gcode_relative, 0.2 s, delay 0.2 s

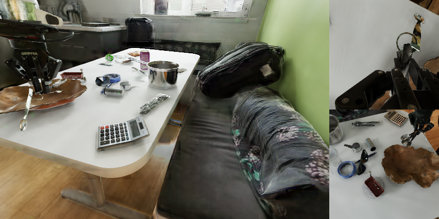R 371 58 117, -7 -8 -99, -74 67 0, 19. Camera 266 -499 319, 67 54 -50, 65 -76 4

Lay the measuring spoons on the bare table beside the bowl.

G91 G1 X7.2 Y-15.8 Z-19.1 A1.3 B-1.1 C-0.3 S0.1
